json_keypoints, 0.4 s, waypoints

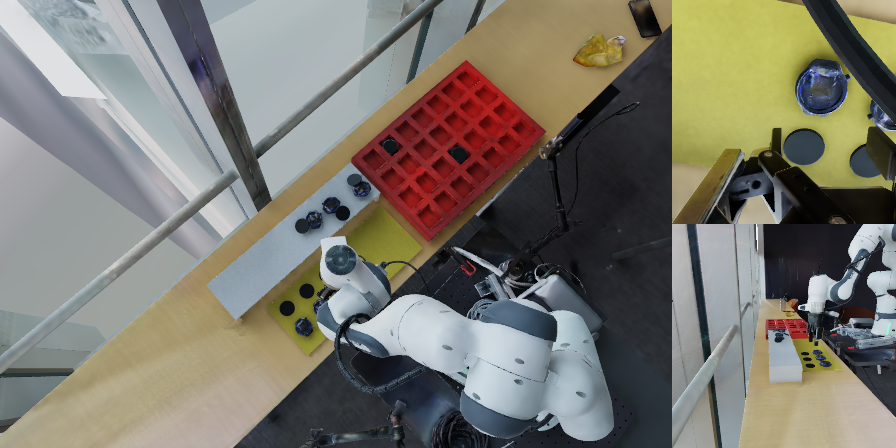R 504 200 71, 2 0 -100, -20 98 0, 66. Camera 341 362 1466, 20 -19 -96, -67 -74 1
{"arm": {"points": [501.9, 200.0, 191.2, 512.9, 158.1, 71.3, 495.8, 242.4, 71.1]}}

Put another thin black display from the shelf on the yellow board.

{"arm": {"points": [571.6, 183.7, 242.2, 600.4, 151.6, 122.3, 543.3, 215.3, 122.0]}}
